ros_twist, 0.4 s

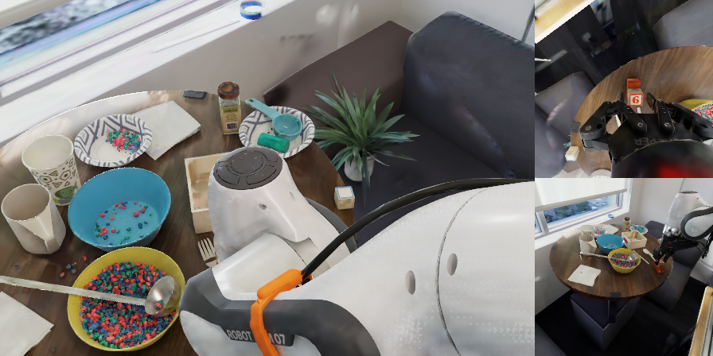R 429 -23 58, 0 0 -100, 47 88 0, 54. Camera 130 184 787, 53 -41 -74, -63 -78 -2

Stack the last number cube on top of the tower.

twist: {linear: {x: -0.009, y: -0.016, z: 0.123}, angular: {x: 0.00, y: 0.00, z: 0.00}}
gripper: {position: 0.054}
